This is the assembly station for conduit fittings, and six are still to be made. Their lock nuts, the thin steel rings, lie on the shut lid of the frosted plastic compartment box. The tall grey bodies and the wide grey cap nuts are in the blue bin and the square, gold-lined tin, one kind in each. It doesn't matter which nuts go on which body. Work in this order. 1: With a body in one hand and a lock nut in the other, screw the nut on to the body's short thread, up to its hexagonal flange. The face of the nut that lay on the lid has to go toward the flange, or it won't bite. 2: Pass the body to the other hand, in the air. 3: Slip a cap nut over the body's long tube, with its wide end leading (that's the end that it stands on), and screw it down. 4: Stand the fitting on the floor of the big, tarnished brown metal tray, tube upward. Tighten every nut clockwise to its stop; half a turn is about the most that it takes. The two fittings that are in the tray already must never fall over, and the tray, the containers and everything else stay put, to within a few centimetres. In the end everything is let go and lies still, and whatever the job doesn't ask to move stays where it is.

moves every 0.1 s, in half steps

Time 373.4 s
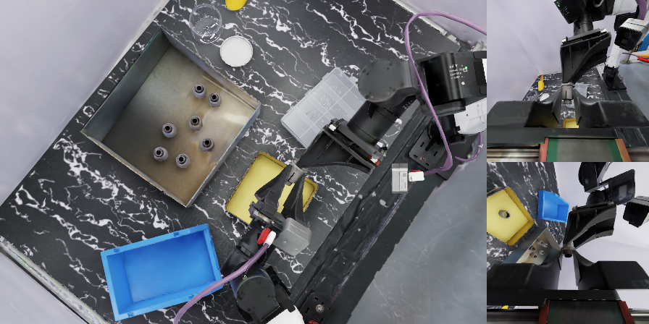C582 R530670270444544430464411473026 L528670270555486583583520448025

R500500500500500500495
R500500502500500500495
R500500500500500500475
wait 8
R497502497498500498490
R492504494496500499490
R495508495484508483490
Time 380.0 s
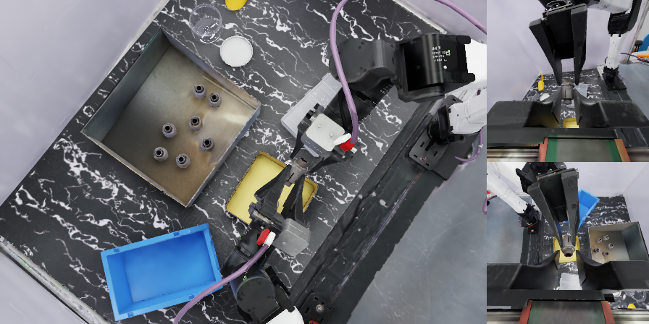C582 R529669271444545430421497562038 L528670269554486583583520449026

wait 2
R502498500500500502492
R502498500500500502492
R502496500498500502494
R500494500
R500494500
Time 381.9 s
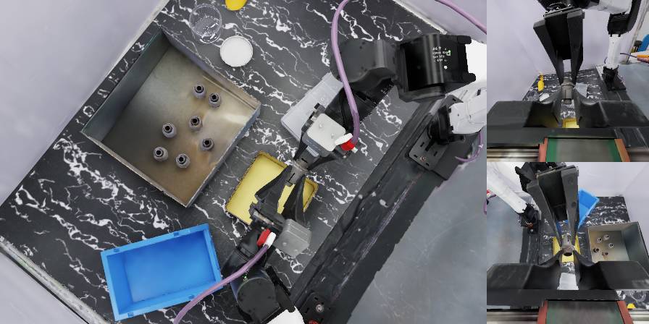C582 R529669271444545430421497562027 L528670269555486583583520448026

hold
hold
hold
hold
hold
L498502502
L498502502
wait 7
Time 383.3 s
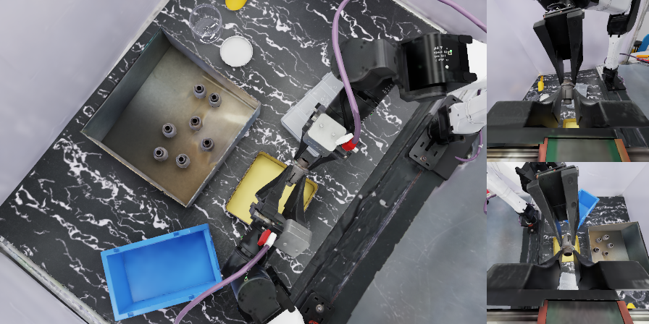C582 R529669271444545431421497562027 L528669269555485582583520448026

hold
hold
hold
R502498498484510483490
R503498495469520464490
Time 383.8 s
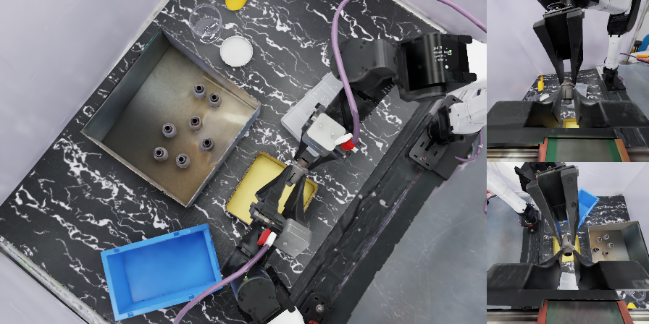C582 R529669271444545431422499563027 L528670269555486583583519448026

R503498495461526454490
R500500500500500500490
R500500500500500500490
R502500500503496505490
hold
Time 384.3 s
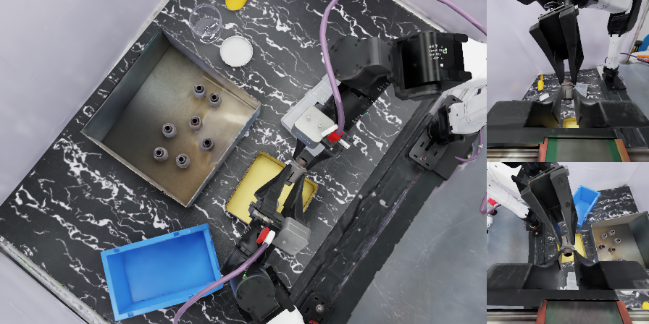C582 R528669272443546431426508567027 L528670270554486583584519449026

hold
R504496501495492505514
R504492501487486507512
R507490503487486507511
R507494505491490504500 L502496498
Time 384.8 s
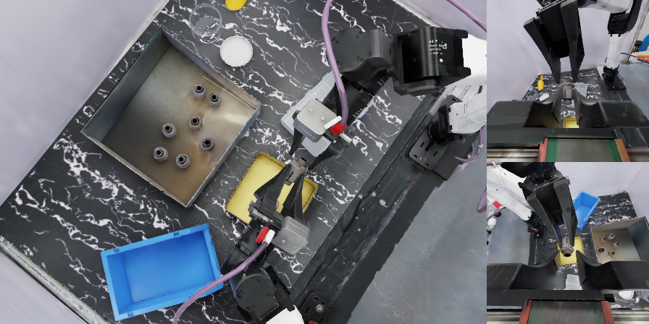C582 R528667272444541428424508564038 L528670270554486583584519449026

R511504502496492501500 L502496498
R510510500498494498500 L502496498
R511512502 L502498498
R509512502
R509514502
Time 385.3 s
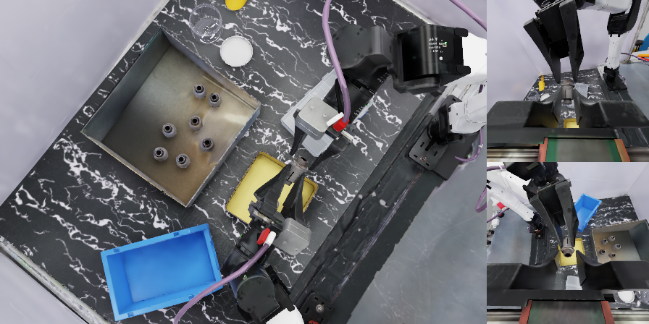C582 R528666272445539426423509563038 L528670270554485583583521449026

R509514502
R507514503
R507512503
R502508502
R502506500
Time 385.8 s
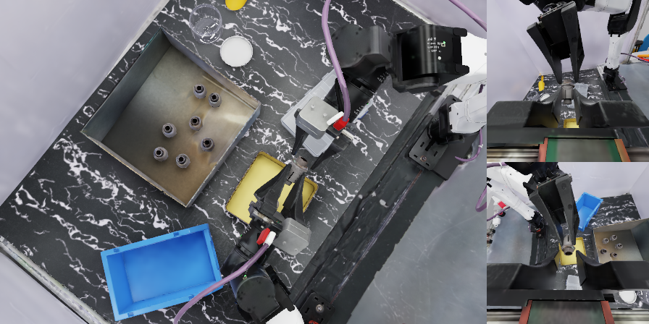C582 R529667272446539426422510562038 L528670270554485583583520449026

hold
hold
hold
hold
R502500500500500500462
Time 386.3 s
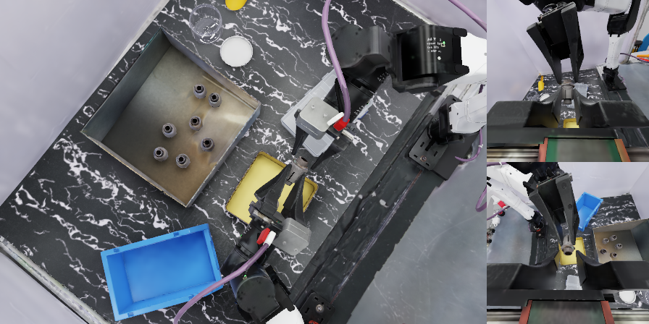C582 R529667272446540426422509562032 L528670270555486582583520448026

R500500500500500500462
R500500500500500500475
R500500500500500498483
R502500500500500498483
R500500500500500498483
R506502501502498498490 L503498493502502500524
R513502503501496496490 L503496487502504502524
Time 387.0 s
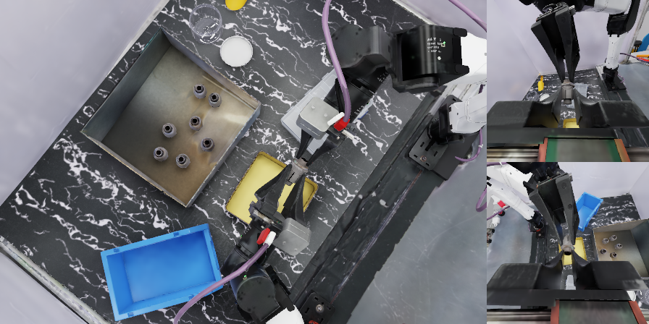C582 R529668272446540426422509562018 L528670269555485582583520448036

R517486519503494505490 L488506476497502497522
R516468533504492518490 L474514467492498492500
R508452535521482563490 L462558486466484467500
R505442523534470605490 L463598510442474445500
R518452506550462638490 L475636524419462434500
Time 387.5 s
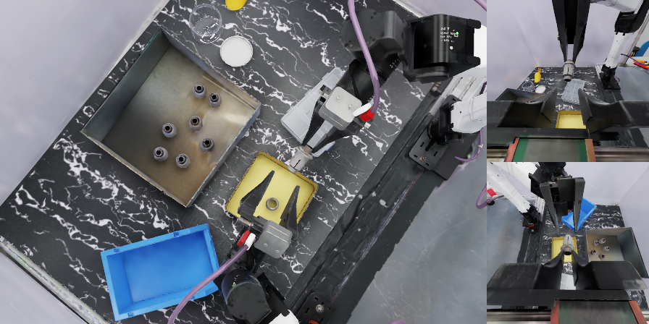C582 R533666277444534425418486555018 L522677267548490587588501452048

R522460499559458659490 L476666528402452432500
R524470499567464669490 L483682514392448449500
R527472500571470677490 L489684496386450467500
R537478500576480680490 L488668476381458492500
R549478501576488682490 L489658460377466510500
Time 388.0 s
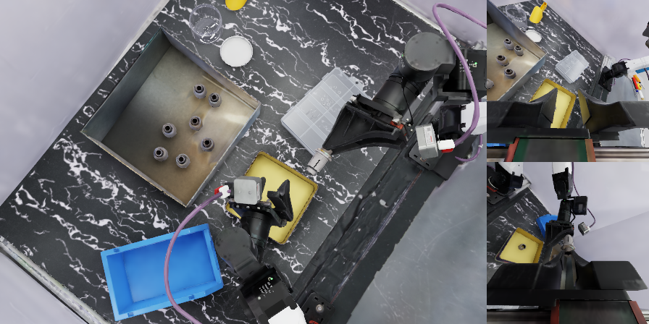C582 R543671276441510420459411520018 L520706270524537590590457493048

R560486503577498675490 L491648441371480527500
R569490505573506668490 L491638424369494538500
R560520511559512630490 L490620418370512550500
R550548513544514593490 L487606415373524556500
R528532514527514557490 L489594435389536552500
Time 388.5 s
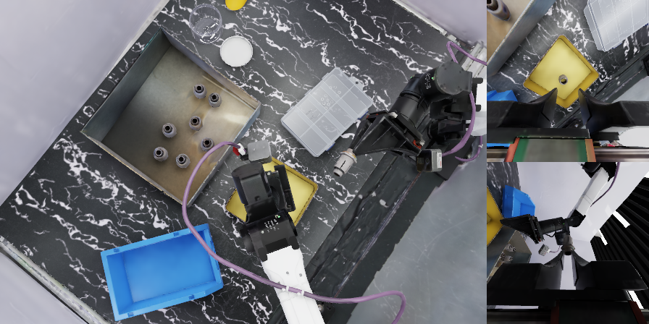C582 R556681276441493419531406485018 L520729263509591540597482518048

R511506512516510535490 L494584454404542549500
R498480511508508525490 L496572482443532529500
R494482510503508514490 L501562504477520516500
R492492508501508506490 L500542500493510506500
R488500509498508500490 L501532496497508503500
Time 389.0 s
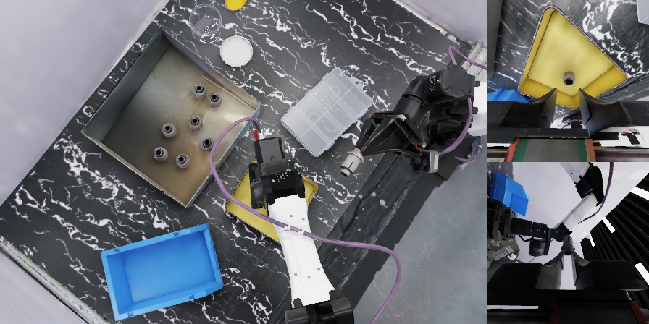C582 R558680277442490419543412479018 L521742261500599511600499507048

R488500509498508500490 L501524494494508501500
R488502509498506498490 L501516496494508501500
R492500508498506498490 L502512498496506501500
R493502506 L502508498496506501500
R495502503 L502508498496506501500
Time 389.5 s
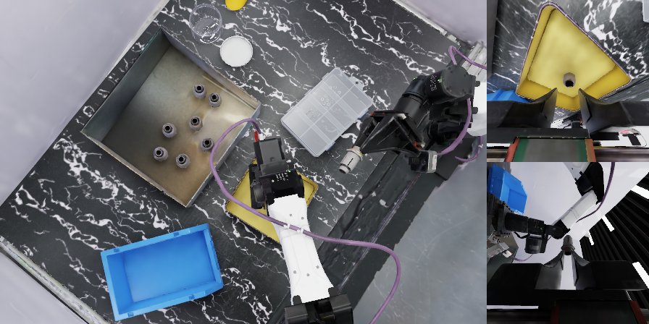C582 R557680278439489421544413478018 L521744260500599510600499506048

R497502503 L503508495496506501500
L503508495496506501500
L501506496
L502504498
hold
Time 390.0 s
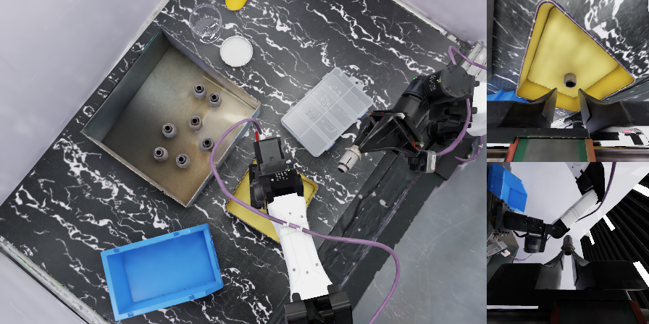C582 R557680278439489422544413478018 L521745260500600509600500505048

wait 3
L506502501496494499500
L512506499492488500500
L509512504494490499500
L505512511500492500500
L500512516504494501500
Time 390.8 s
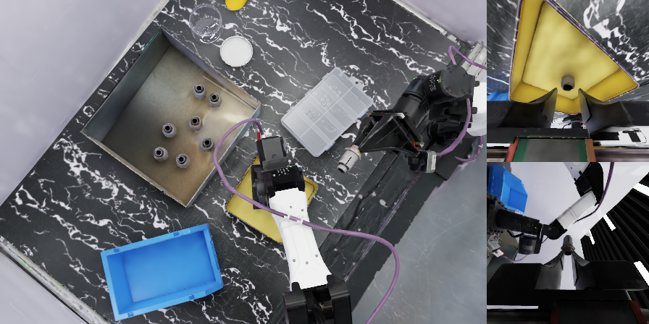C582 R556680278439489422543412478018 L522748259500600505600500505048

L498516517506494501500
L499524513504494501500
L499532506502494500500
L500528500500494500500
L502522500500494500500
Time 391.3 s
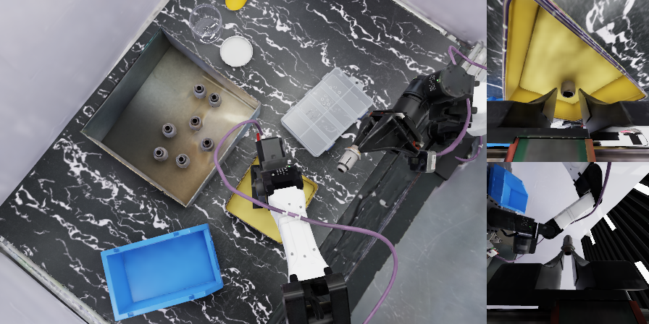C582 R556680278439489422543412478018 L522753260500600504600500505048

L500512502502494500500
L501506504502494500500
L501502506502494500500
L501500506502494500500
L501500504502494500500
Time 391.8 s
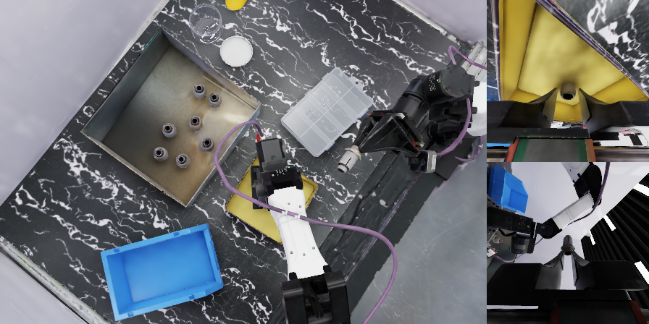C582 R557680278439490421543412479018 L522754259500600504600500505048

L501500504502494500500
L501500504
hold
hold
hold
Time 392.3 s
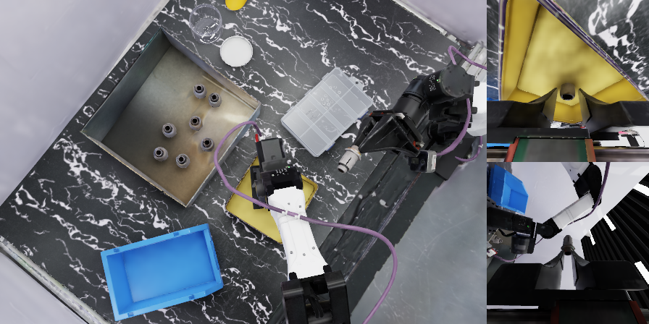C582 R557680278439490421543412479018 L523754260500600505600500508048

hold
L498500500500500500460
L498500500500500500460
L498500500500500500463
L500500500500500500469
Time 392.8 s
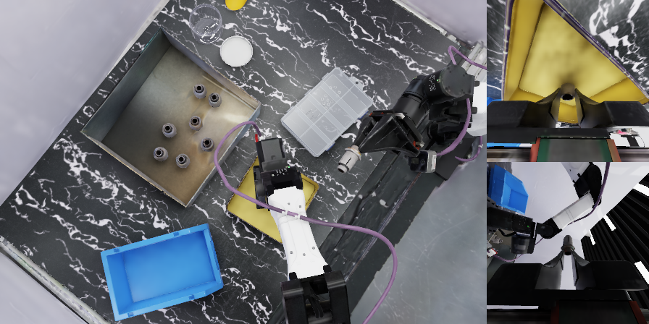C582 R557680278439490421543412479018 L522754260499600505600500508032

L500500500500500500469
L500500500500500500469
L502484491496500499490
L504470481491500498490
L508444492496502493490
L514416507504502491490
L528376541541506474490
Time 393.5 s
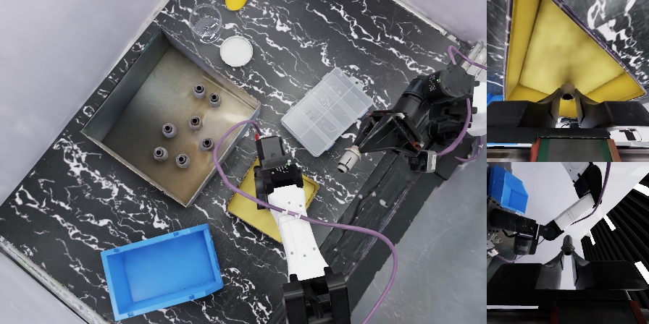C582 R557680278439490421543412479018 L523750260501600503600498508032

L542346560575508458490
L550312558605516449490
L551296552623526447490
L552296539629540456490
L555298535634550465490
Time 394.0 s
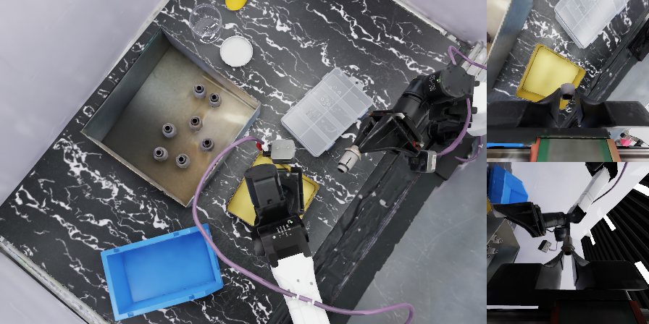C582 R557680278439490421543412479018 L530719265527578556596473493032

L558298522635562481490
L557294507639568497490
L557296489637572516490
L556300475634572531490
R496500501500502500490 L548326467618564541490
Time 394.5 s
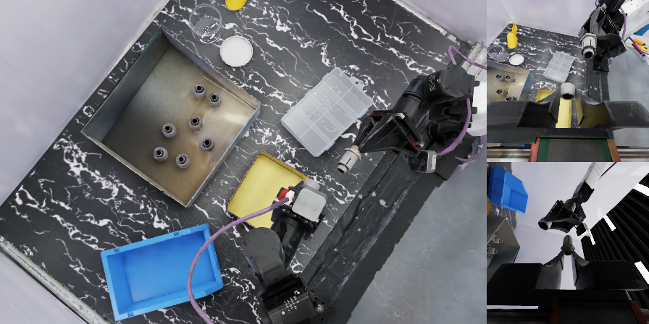C582 R557680278439490421543412479018 L538689265551524582586493449032

R492500502500504500490 L539352462602554544490
R484498491 L528408477567534532490
R475498481500506500490 L521456491535518519490
R473498473500504500490 L514484497516508509490
R479500472500502500490 L508494498510504506490
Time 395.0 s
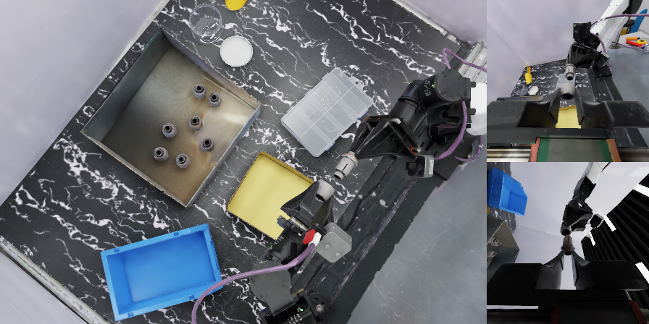C582 R554680274440490421542412479018 L541676262561506579577520439032

R485500487 L506494499507504505490
R489500496 L505492497507504505490
R492500502 L505490497507504505490
R496496501 L505490497507504505490
R496496499 L505492497507504505490
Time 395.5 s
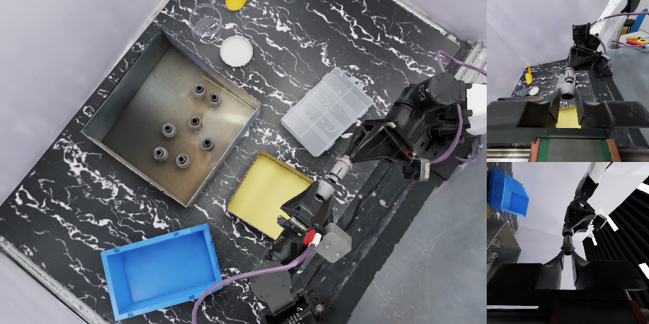C582 R553681273439491421541411479018 L541676262561506579577521439032

R498496498 L505494497505504505490
R498498498 L505496497
L505498497
L503498497
hold
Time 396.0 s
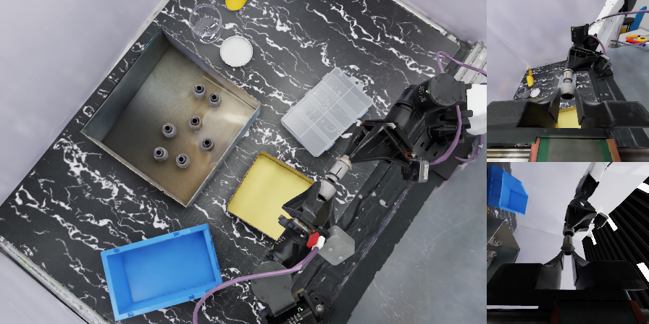C582 R552680273438490422542412478018 L541675262562505578575524438032

hold
hold
hold
hold
R498498500506492507490
R495496503512486516490
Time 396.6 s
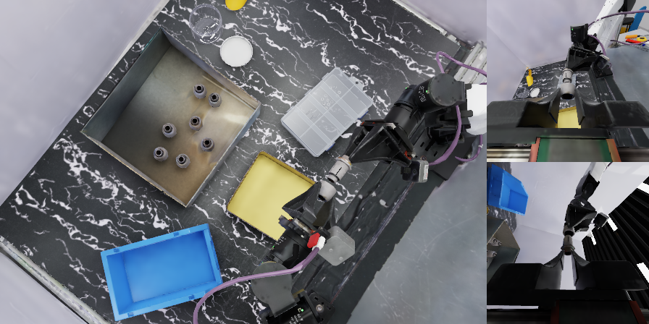C582 R552680273439490421542412478018 L541675262563505578575524438032

R493492497512486516490
R496488491509488514490
R507482484505490513490
R511474483503492514490
R509482488503494512490
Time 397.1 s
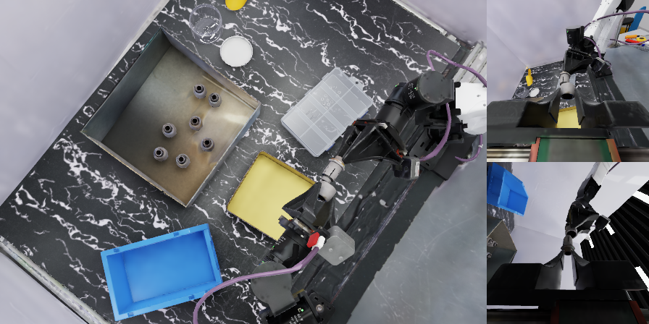C582 R549681273442491419545414477018 L541676262563506578575523438032

R508486490502494508490
R505490495502496508490
R505490497501496506490
R505490497501496506490
R507490496501496506490
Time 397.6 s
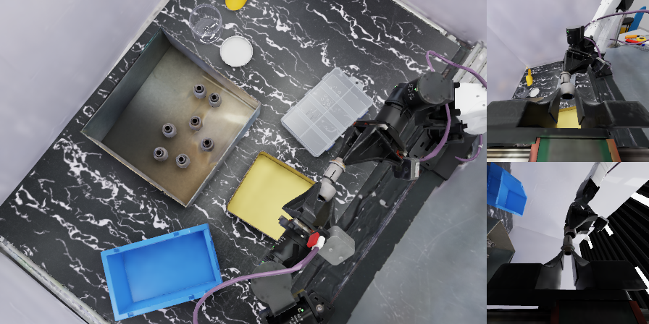C582 R550680273442491419547415477018 L541676262563506578575523438032

R507490496501496506490
R505494497
R504496499
hold
hold
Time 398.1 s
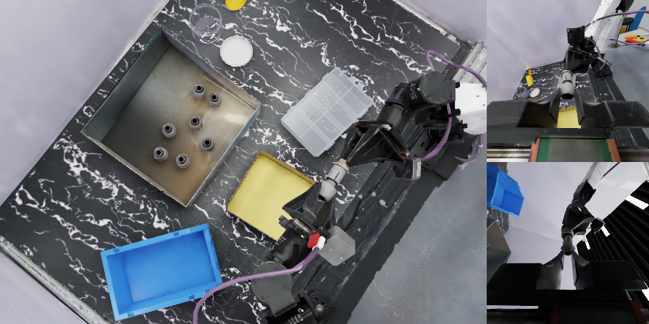C582 R551679272444490418549416477018 L541675262563505578575524438032

hold
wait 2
R496502501
R494504501500502498490
R494504499
R493502497500500498490
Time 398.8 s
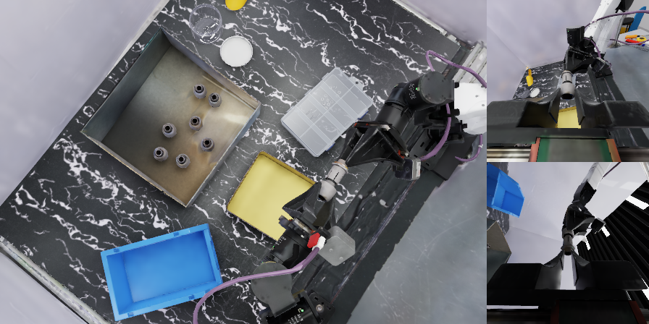C582 R550679272445490417549416477018 L541675262563505578575524438032

R491500496
R491500496500500498490
R492500494
R492500494500498498490
R492500494
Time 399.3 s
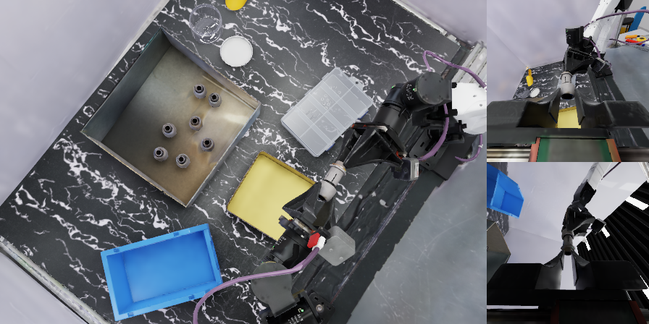C582 R549679271445490417549416478018 L541675262563505578575524438032

R491502496
R494500493
R496500493500500498490
R494500493
R493502495499500496490
